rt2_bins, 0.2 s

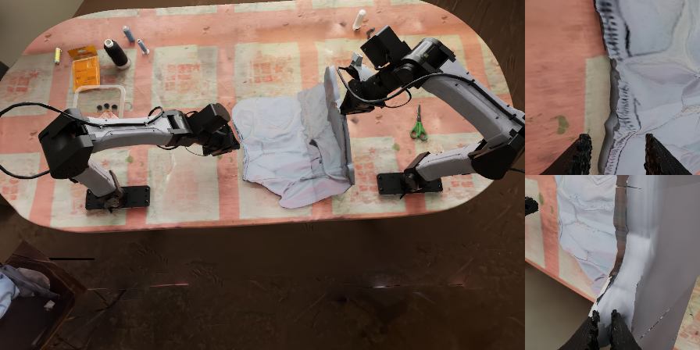R 158 -221 237, -9 52 -85, 12 -84 -52, 9. L 134 90 65, 4 -49 -87, 10 -86 49, 33. Camera -209 4 1010, 25 0 -97, -5 -100 -1

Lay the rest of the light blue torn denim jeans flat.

0 128 128 128 128 128 128 255 128 128 128 127 128 128 165
